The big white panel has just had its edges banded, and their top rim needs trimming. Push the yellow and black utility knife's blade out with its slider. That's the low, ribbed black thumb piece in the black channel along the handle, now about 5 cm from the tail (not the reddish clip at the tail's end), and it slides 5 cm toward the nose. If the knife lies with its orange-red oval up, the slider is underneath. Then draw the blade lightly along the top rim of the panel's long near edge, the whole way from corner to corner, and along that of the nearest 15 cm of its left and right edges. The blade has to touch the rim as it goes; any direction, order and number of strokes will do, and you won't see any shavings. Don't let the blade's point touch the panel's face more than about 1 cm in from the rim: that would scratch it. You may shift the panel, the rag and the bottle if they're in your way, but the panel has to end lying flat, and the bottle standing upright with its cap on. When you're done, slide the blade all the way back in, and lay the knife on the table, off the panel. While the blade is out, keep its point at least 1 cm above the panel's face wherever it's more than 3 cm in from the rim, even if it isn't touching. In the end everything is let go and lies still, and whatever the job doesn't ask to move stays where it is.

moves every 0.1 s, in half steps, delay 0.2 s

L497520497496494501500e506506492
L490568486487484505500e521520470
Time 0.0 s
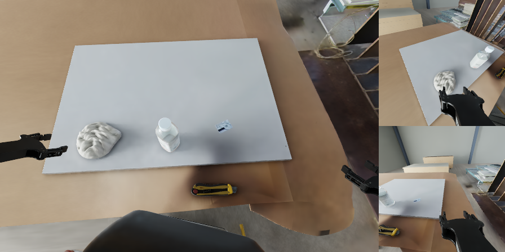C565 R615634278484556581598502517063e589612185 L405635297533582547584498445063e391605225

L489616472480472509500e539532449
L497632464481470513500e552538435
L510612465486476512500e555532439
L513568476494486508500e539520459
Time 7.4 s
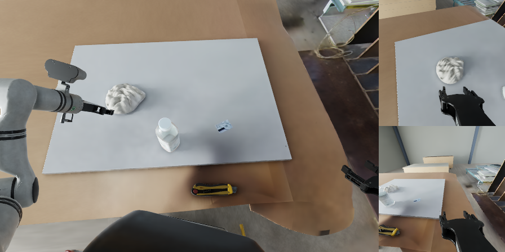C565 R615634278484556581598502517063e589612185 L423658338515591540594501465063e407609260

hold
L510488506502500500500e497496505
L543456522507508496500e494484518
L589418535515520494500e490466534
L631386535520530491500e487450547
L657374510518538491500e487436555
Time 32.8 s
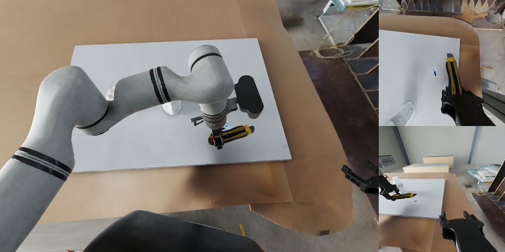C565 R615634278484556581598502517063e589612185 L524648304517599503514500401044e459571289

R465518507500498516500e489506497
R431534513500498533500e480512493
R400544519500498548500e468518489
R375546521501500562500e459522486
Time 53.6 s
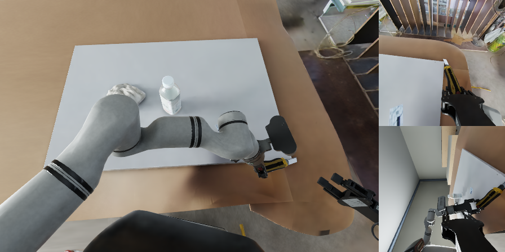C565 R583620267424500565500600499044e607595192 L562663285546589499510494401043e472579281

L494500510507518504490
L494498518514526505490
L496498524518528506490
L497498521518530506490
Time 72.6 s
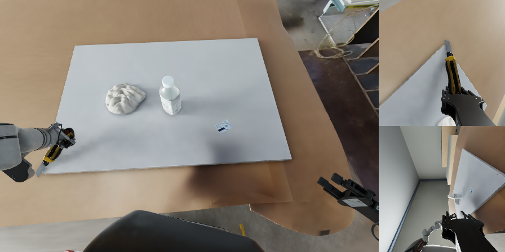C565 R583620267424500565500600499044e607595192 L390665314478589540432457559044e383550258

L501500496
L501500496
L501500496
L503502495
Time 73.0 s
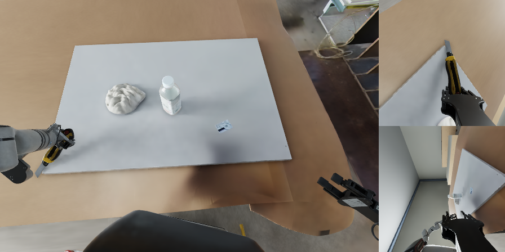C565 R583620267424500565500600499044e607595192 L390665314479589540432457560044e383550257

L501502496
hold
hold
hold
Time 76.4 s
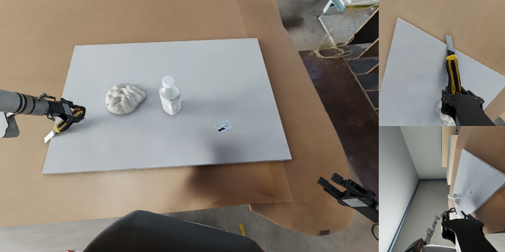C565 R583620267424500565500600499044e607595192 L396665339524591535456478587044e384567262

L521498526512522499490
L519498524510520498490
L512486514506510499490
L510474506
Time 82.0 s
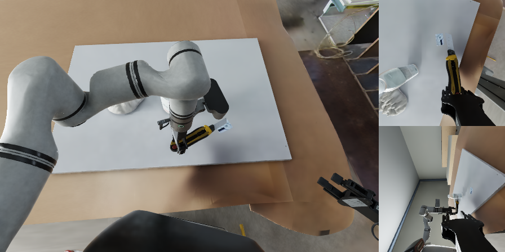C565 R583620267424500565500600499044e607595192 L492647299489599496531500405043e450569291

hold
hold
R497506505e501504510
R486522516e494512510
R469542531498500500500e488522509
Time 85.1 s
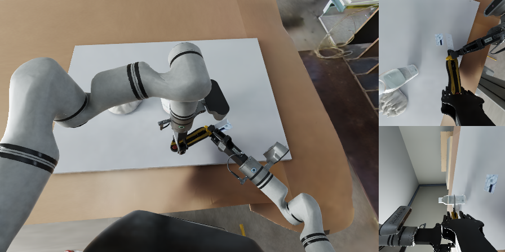C565 R517647312431499573499600500035e578622204 L492647299489599497530500405043e450569291

R500498502500500500495
R500498502500500500495
R500500500500500500495
R500500500500500500495
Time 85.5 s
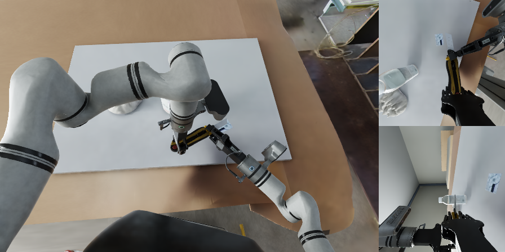C565 R516647313431499573499600501028e578622206 L492647299489599497530500405043e450569291

R500500500500500500495
R500500500500500500495
R500500500500500500495
R500500500500500500495
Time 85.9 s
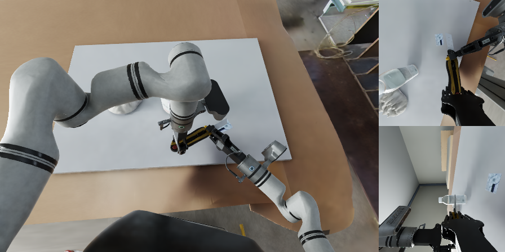C565 R516647313431499573499600501021e578622206 L492647299489599497530500405043e450569291

R500500500500500500495
R500500500500500500495
R498500499500500500509
R493500498
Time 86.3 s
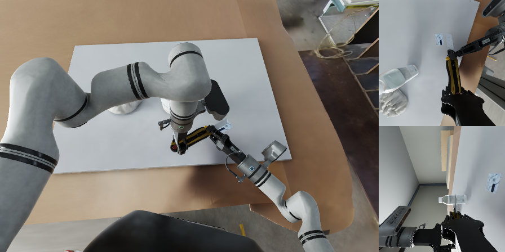C565 R516647312431499572499600501019e578622206 L492647299489599497530500405043e450569291

R486500493
R481500488
R468500481
R461498477 L504500501
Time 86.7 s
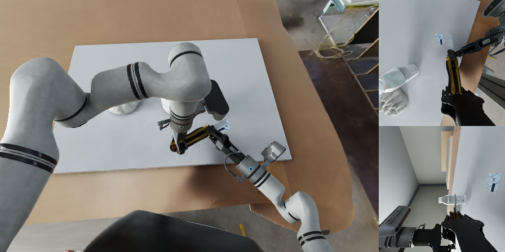C565 R515647312432499573500600500019e577622205 L492647299489599497530500405043e450569291

R456496474e496502483 L505500503
R454496473e496500484 L505500503
R459496475 L505500503
R463496476 L503500503
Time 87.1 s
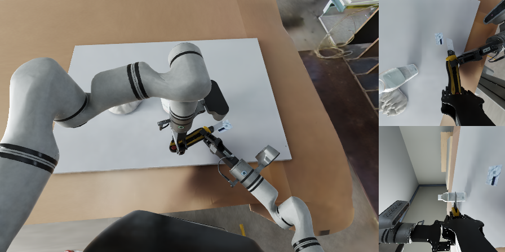C565 R510648309432500574500600500019e576623202 L492647299489599496531500405044e450569291

R466494480
R478496487
R481496488
R481496488
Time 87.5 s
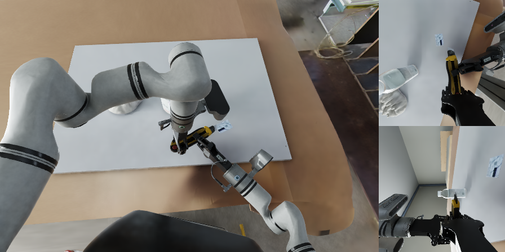C565 R505648306432500573500600500019e574623199 L492648299489599497531500405044e450569291

R478496487
R478494485
R476494486e506498499
R474494486e506498500
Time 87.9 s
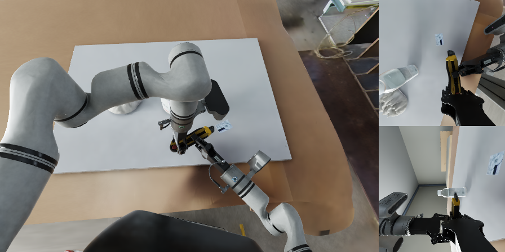C565 R504648306432500574500600500019e573624199 L492647299489599497530500405043e450569291

R478494487
R485494489
R485494489
R485494489
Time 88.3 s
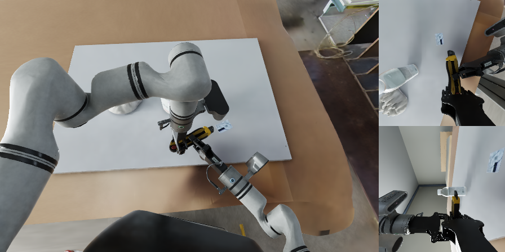C565 R502648305433500574500600500019e574624198 L492648299489599497530500405044e450569291

R485494489
R485494489
R485494489
R485494489
R485494489
R485494489
R485494489
R485494489
R485494489
R492498494502496500516
R500500500502496500516
R523496484502496501511
R545492468
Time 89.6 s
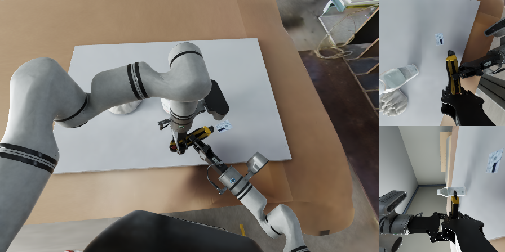C565 R503649305432501574500600500028e574623198 L492648299489599497530500405044e450569291

R558502469 L495500495
R558498467 L495500495
R558490459500498500500 L497500497
R554494461
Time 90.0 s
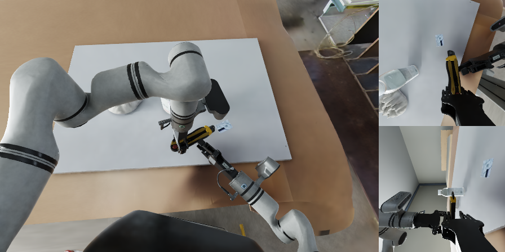C565 R510648300431499572500600501034e579621195 L492647300490599497531500405044e450569291

R558488469500496500500
R563480474500494500500
R561482480
R557480479500496498500
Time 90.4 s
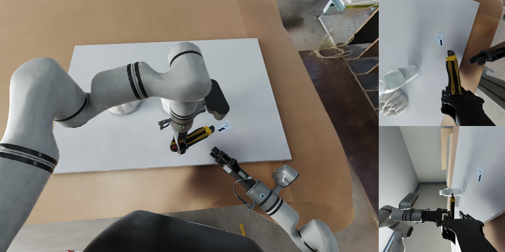C565 R521646293429499571499600500034e585616190 L492647299489599497530500405044e450569291

R559478479498494500500
R560478483500494500500
R535488491
R525488492
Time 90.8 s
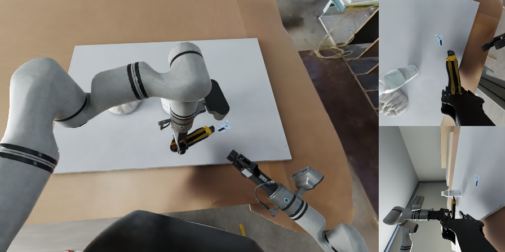C565 R533642289427500568499600500034e593611189 L492647299489599497530500405043e450569291

R526488489500496500500
R531488492
R523490494
R517492496
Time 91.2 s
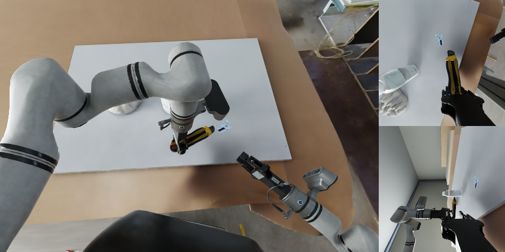C565 R539640287425500567500600500034e596608189 L492647299489599497530500405043e450569291

R516494496500498500500
R514494497
R512492497
R512494497
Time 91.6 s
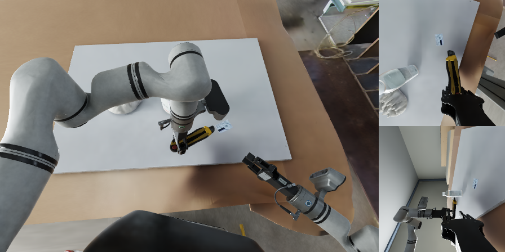C565 R543638286425500566500600500034e598606189 L492647299489599497530500405043e450569291

R514494497500498500500
R510496498
R504496501
hold
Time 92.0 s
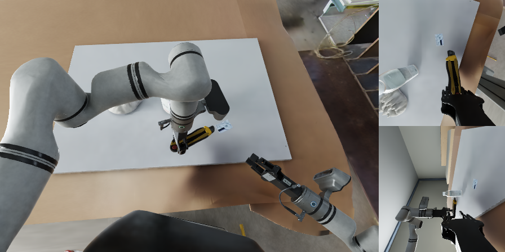C565 R545638285424500565500600500034e599605190 L492647299489599497530500405043e450569291

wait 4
L500512492500502502490e502506500
L499542465503506505490e505524497
L502576427505510505490e506546492
L503594390502516501490e507560488
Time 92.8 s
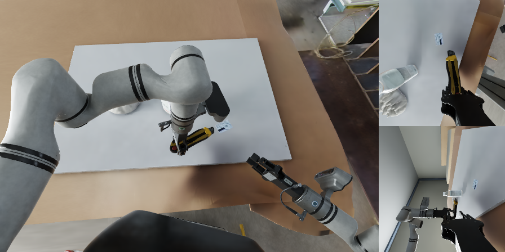C565 R545637285424500565500600500034e599605190 L492649298488599498530501405043e450571291

L503588367497520497490e508562483
L502570370493518496490e508554483
L502542409493510496490e505536488
L503516462497504497490e500516494
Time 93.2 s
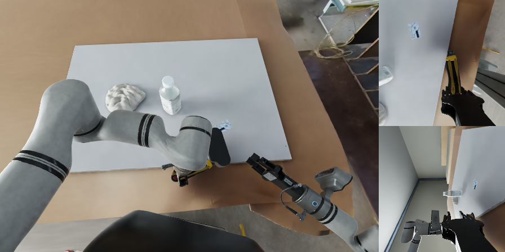C565 R545637285424500565500600500034e599605190 L492666275487599500520503402043e452580289

L501504496
hold
hold
hold
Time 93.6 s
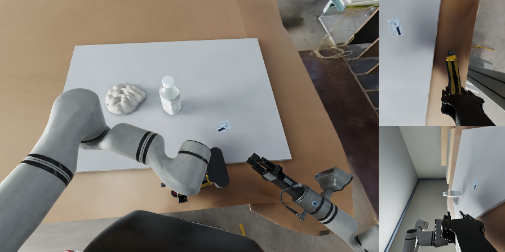C565 R545637285424500565500600500034e599605190 L493670267489599498516500401043e453585287

L500512502
L500524502
L500530500
L502522500
L502522500
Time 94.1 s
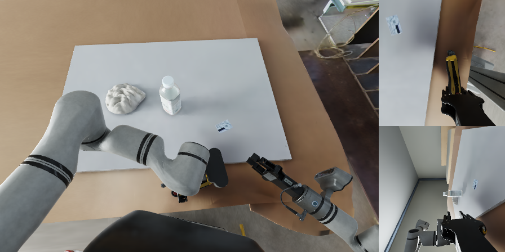C565 R545637285424500565500600500034e599605190 L492673267489599498517500402043e452586287

L502524500
L500524500
L500520500
L500514500
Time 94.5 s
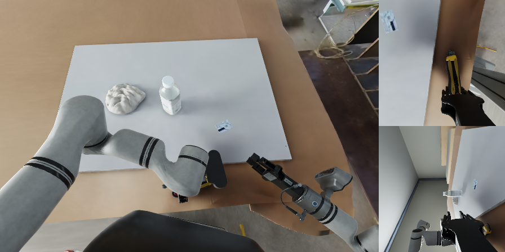C565 R545637285424500565500600500034e599605190 L493677267489599498517500402043e452588286

L502508500
L502504500500502500515
L500502500500502500515
L500502500500502500513
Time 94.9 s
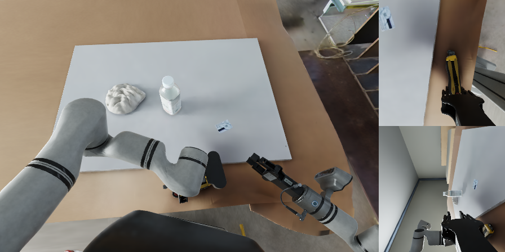C565 R545637285424500565500600500034e599605190 L493679267489599498518500402044e452589285

hold
hold
hold
hold
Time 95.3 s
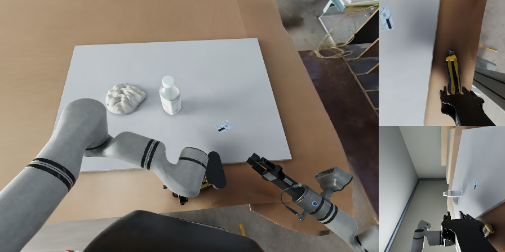C565 R545637285424500565500600500034e599605190 L493680267489599498517500401057e452589285

L500488500
L502476500
L504468501
L502468501
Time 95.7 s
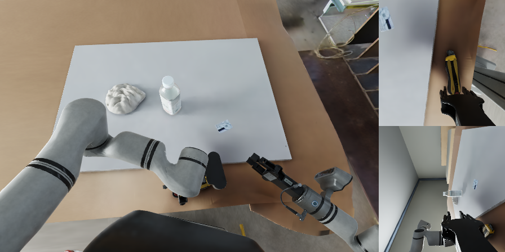C565 R545637285424500565500600500034e599605190 L493679267489599498516500401057e452589286

L500468502
L500470502
L503470503
L502468501
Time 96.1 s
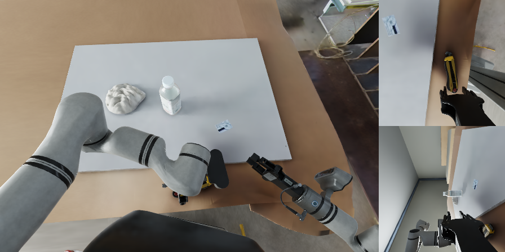C565 R545637285424500565500600500034e599605190 L493673267489599498516500401057e453586287

L502468501
L502468501
L502468501
L502470501
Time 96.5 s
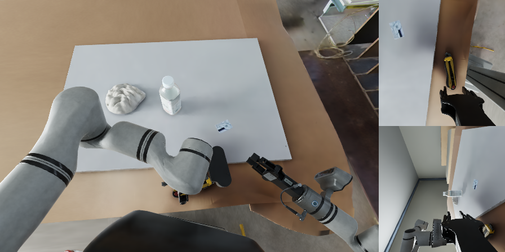C565 R545637285424500565500600500034e599605190 L493667267489599498516500401057e453583288

L500482502
L500494502
hold
hold
